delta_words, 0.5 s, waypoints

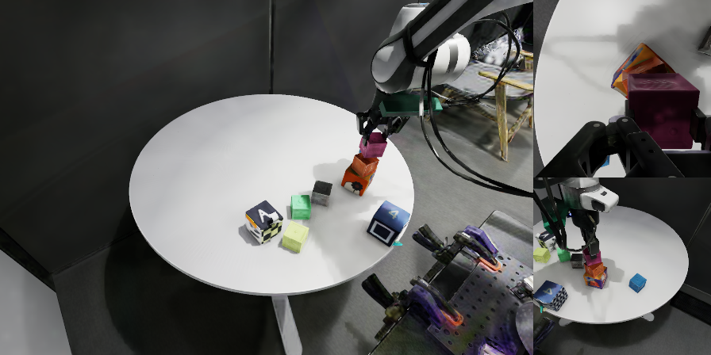R 315 484 641, 1 100 0, -100 1 -7, 48. Camera 676, 1 70 71, 100 -1 0

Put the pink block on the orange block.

R down 12 away 4 tipaway 0 close 41
